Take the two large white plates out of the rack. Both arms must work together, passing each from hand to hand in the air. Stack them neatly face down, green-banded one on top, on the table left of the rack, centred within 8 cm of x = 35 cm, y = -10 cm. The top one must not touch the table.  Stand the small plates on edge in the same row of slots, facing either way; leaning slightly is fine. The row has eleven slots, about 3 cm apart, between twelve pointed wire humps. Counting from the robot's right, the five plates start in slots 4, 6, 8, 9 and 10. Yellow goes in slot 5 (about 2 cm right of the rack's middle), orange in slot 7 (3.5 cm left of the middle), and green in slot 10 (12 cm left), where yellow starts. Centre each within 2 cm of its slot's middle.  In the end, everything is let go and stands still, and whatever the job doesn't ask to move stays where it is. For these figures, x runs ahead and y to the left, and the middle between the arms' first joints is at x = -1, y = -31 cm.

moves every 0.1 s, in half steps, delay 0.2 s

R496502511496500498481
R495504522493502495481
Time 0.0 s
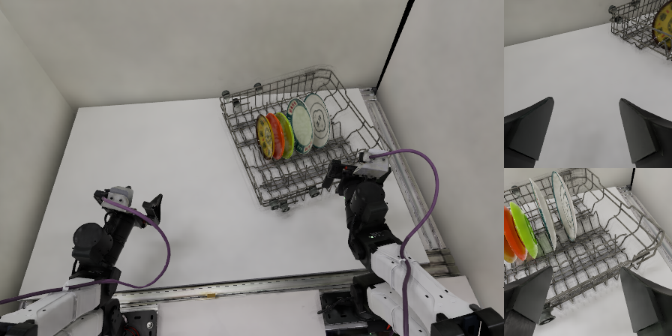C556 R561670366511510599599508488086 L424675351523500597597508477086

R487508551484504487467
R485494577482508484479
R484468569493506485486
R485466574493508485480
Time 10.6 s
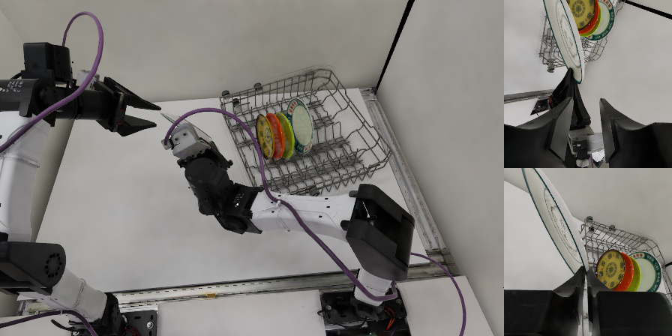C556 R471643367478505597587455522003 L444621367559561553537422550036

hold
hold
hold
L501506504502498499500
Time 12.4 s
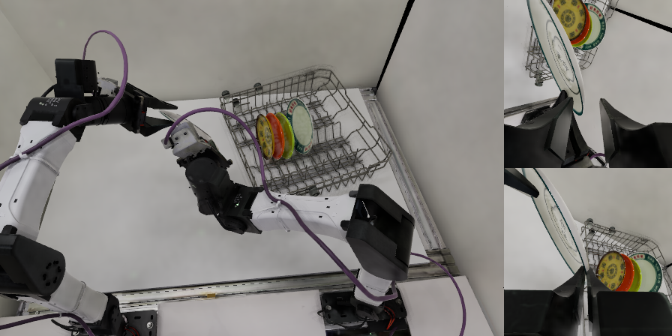C556 R471643367478504597587456522003 L450629375560555558528417549024

L505514509
R499504498498500501524 L505514509
R499502498500500503524 L503510507
R500500487501500504521 L505504506
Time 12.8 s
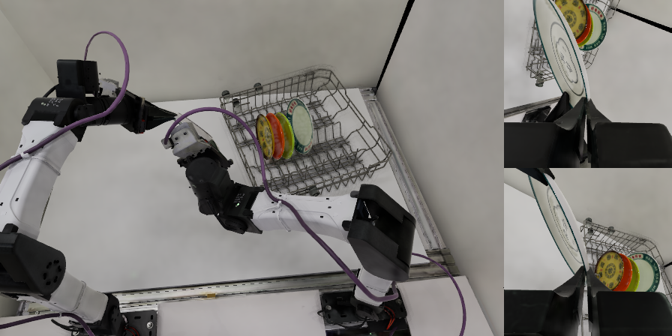C556 R472643367478505597586454522005 L450631375560556558529418549003

R502500477 L503496503
R514506457 L501492502
R526514443496504498500 L500492500
R556532455492512499500 L494504492
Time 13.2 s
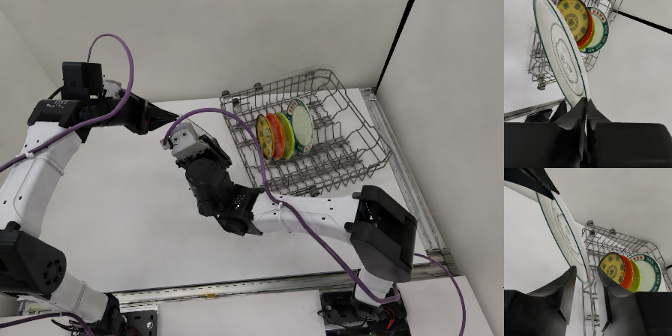C556 R470639364475503597587457523026 L451632377559556559530418548003

R577544474487518497500 L487514487503500497498
R596560507483524495500 L478530479506500495498
R601570529482526494500 L470530470512500493498
R600576545481528495500 L464516468521500491498
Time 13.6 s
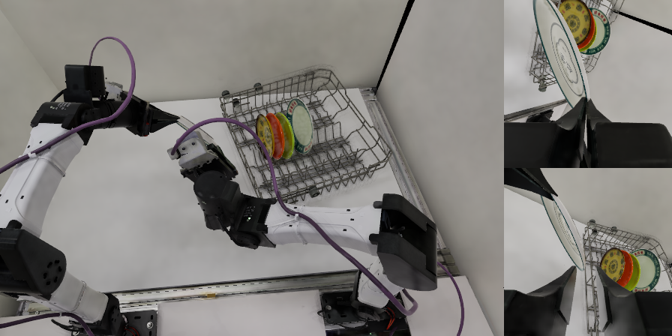C556 R476638356476503597590463524026 L451638376559557557530419551003

R602580554479528494500 L459510469530500489498
R598580552479526494500 L460512470534502488498
R596578549479524494500 L459522469534504488498
R570570533481516492500 L471504480529506492498
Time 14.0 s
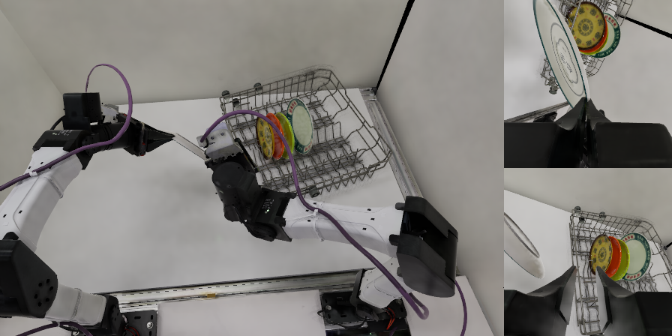C556 R490642364488508599594468514026 L444648371559553561525416549003

R568574533481514492500 L471504480532508492498
R570578533479514494500 L471506477534508491498
R584586540478516495500 L462524466535506490498
R572574532479516494500 L471512474529506492498
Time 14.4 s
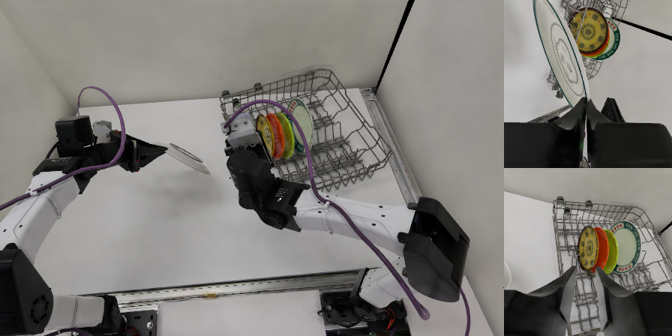C556 R499646369495513599595471509026 L439655367560545566520412542003

R567576528481514495500 L471508477533506494498
R567580528481514495500 L471504477538508493498
R580590536479516496500 L462522469539506491498
R569580529481514495500 L471512474532506492498
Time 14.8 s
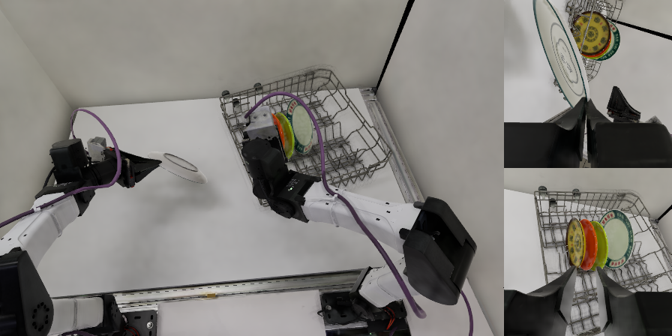C556 R508651375501518598597474504026 L434663363561537570516408535003

R567580526479514496500 L478504479533508494498
R564584525479512496500 L479502484532508492498
R578596532477514498500 L472518479531506490498
R570592526478514495500 L476516480522506492498
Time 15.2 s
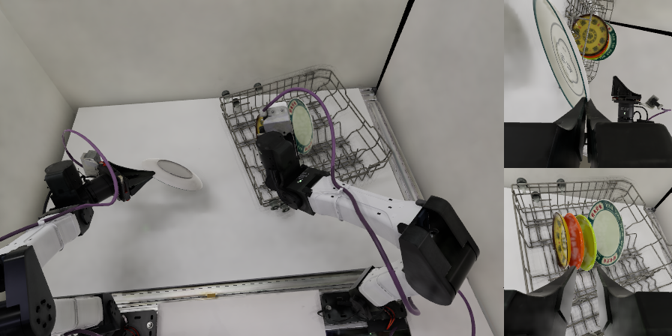C556 R518656381507523597597478498026 L429668360561526574513404523003

R560590523478512495500 L485502484521506494498
R549588522479510496500 L491486489520508496498
R552590523479510496500 L491488489517506496498
R555588520479512496500 L491498489512504496498
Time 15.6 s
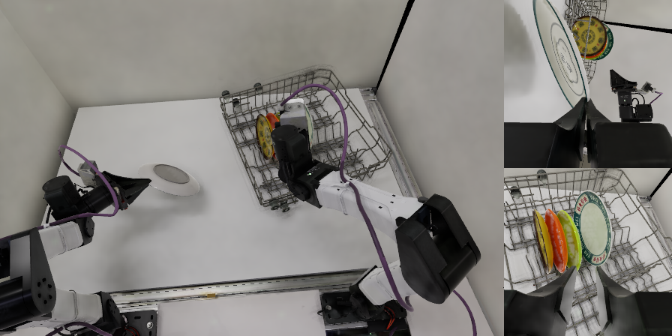C556 R526661385512527595598480493026 L426673358562518576509402516003

R545582515481510495500 L494500489507504497498
R536574510482508497500 L495498491506504498498
R532572508483508495500 L495494494
R531566506483508495500 L495496494
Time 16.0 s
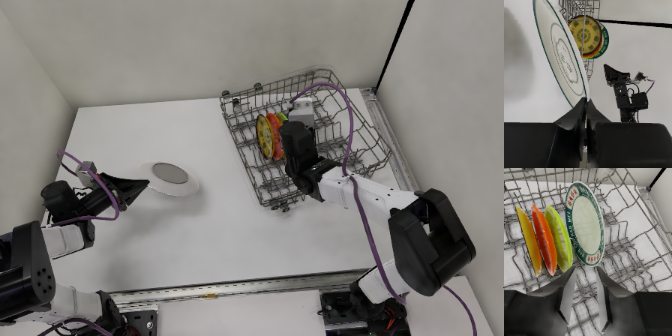C556 R532666389516531594598481490026 L425673357563514576509401511003

R532566505485508494500 L495500494
R532564505485508494500 L497502493
R532562505485508494500 L498502494
R529560505486508496500 L499502496
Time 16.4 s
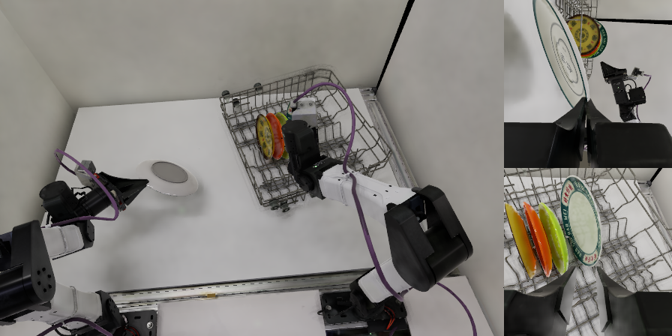C556 R534668390517533593598481489026 L425672357563513576509401510003

R524558501486506496500
R520554499488506494500
R519550498488504494500
R519550498488504494500
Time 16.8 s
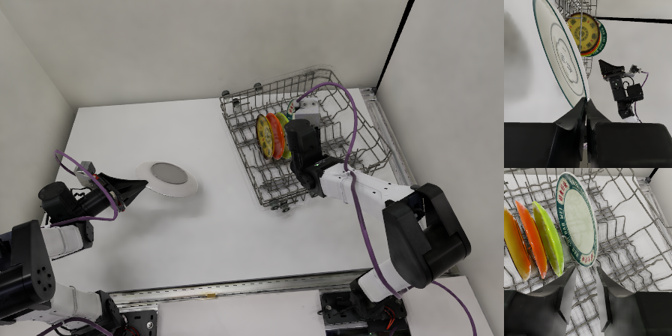C556 R536669391518534592598482488026 L424673356564513576508401510003

R519550498488506494500
R520550496488506494500
R517546496489506493500
R513534494492504493500
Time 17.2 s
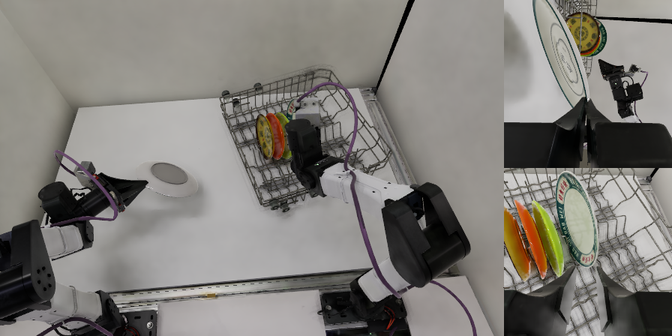C556 R536671391518536592597481488026 L424673356564513576508401510003

R509516495
R506502498
R504496499
R504496499
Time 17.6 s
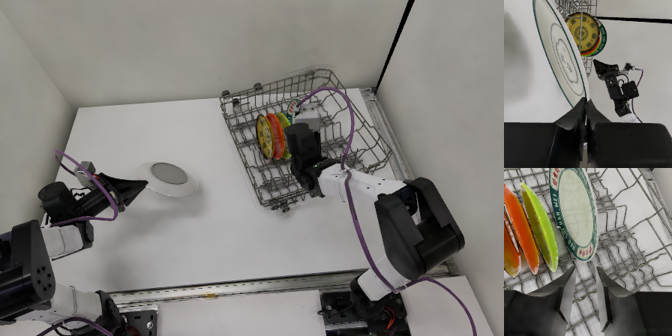C556 R538676391520539590597479488026 L424673356564513576508401510003

R504496499
R503496500
R503496500
hold
hold
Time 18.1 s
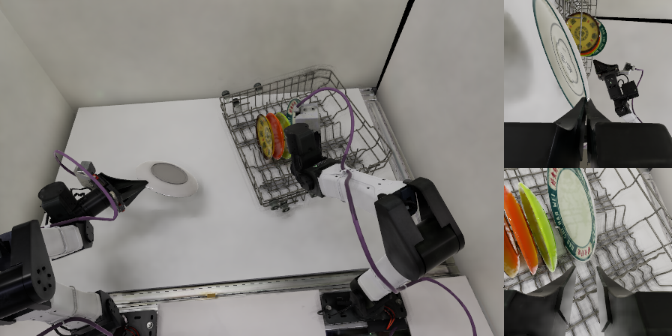C556 R538676391521539590597478487026 L424673356564513576508401510003

hold
R505500503500498503500 L497518500
R509502508 L494536499
R514508517 L494548499
R512512524499494506500 L496546498
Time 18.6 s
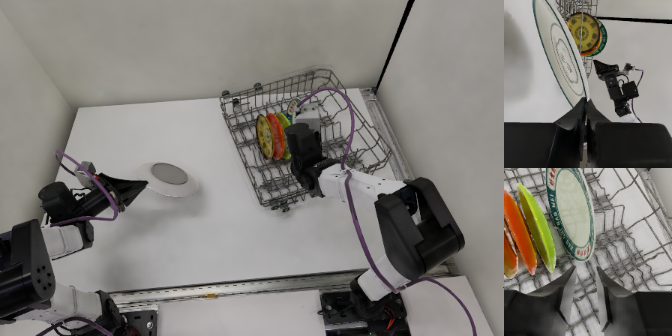C556 R540676391522538590597478485026 L424675356564514576507401512003

R507522538497490505500 L497528500511502504498
R505530547495488504500 L498516501515502506498
R497530551497488503500 L500506500515502506498
R489516553500488503500 L502504499509500505498
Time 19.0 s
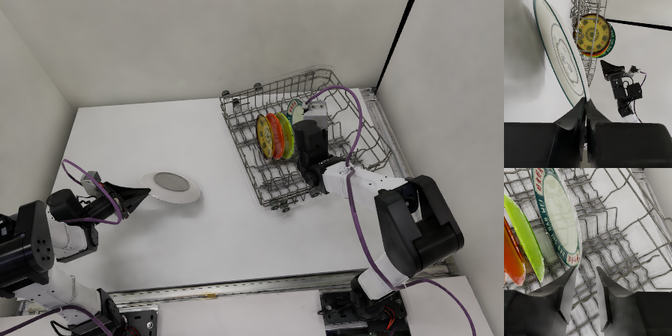C556 R545679394524539589596480484026 L423683356564515575505401515003

R479494550505488506500 L499494496505500506516
R478480549508490507500 L496486495501500507516
R476474540509490508500 L490500488494500512526
R477476532508490507500 L484514480488500517514
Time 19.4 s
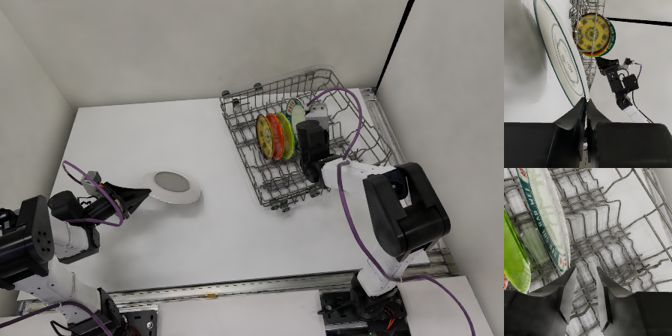C556 R546684398523542588596478485026 L423683356564514575506401513016

R473480524507490505474 L477544475480500524517
R468480521505490503474 L476566473475502526509
R469482520505492503484 L480582475471504528508
R471480518505492503500 L483590475471504528500
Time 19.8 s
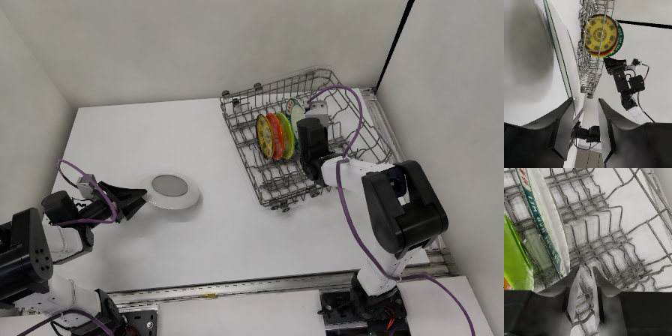C556 R546684400522541588597479485008 L421685353562522575512403519034

R475472517505492503500 L488584482475504526500
R475464517505492503500 L490578485478504523500
R475444517505492503500 L491556492484502521500
R475422517505492503500 L492536496491502518500
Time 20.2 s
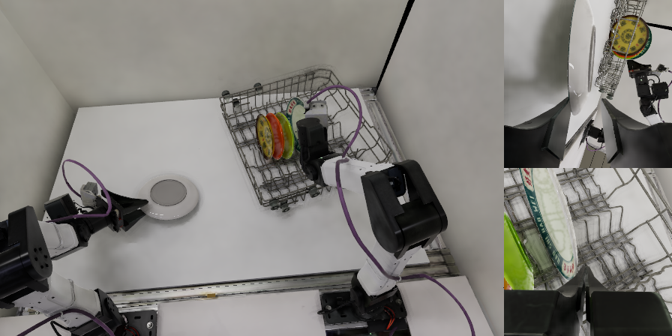C556 R546684400522541588597479485000 L419697350560539570522408532039

R481400515504492502500 L489518496497504513500
R486380511504492502500 L487510493500504510500
R488386507504492502500 L485504491501504507500
R494388505503492503500 L482500487502504506500
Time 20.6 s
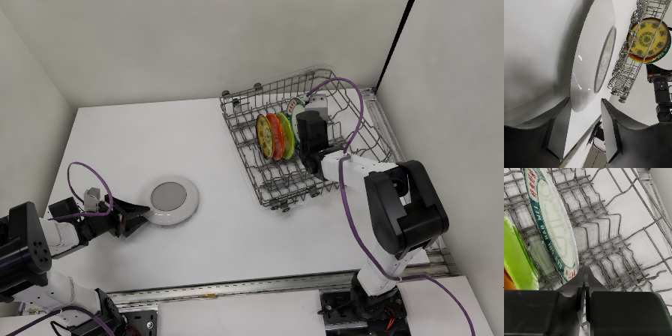C556 R545676402522540589597480485000 L417703348557547567527412538039

R498396501498490501500 L482494484501504504500
R500394500497490500500 L481488479503506503500
R500414500498490501500 L489484486504506502500
R502410499500490500500 L497474490507508502500
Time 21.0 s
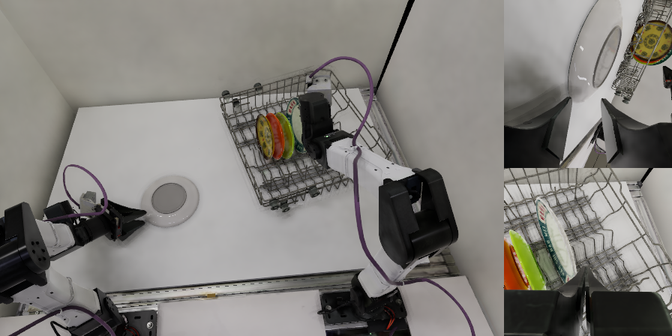C556 R545662404521539590597480486000 L414705345555549567528413541039

R503408497500490500500 L502466493508508501500
R506392501500490500500 L501460494508508501500
R502404499503490500500 L497464497508508501500
R486404489504486499500 L504440499506508501500
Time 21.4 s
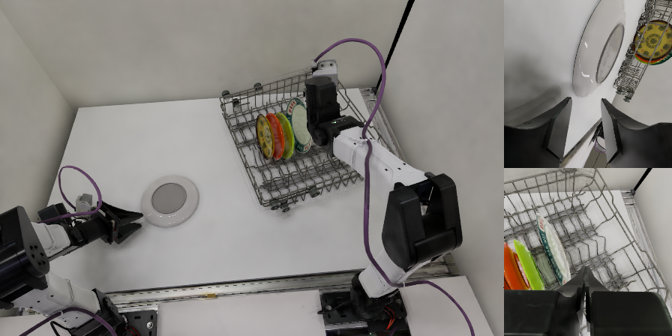C556 R547653405521539589597480486000 L413703343555550567529413541039

R471406477503482497500 L513416500503510500500
R446414469506480495500 L525396508500510500500
R427418461512478496500 L533392515498510501500
R411436451512476496500 L544406513490510498500
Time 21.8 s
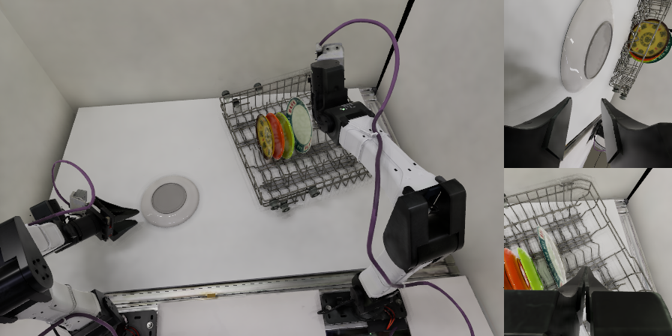C556 R547641405520538590597478487000 L411693345554549569531413538039

R410450449513478494500 L548418512482506497500
R417464449512482493500 L544420516480504498500
R417474449514484491500 L542418517483502501500
R439478462512488493500 L530440512486500501500
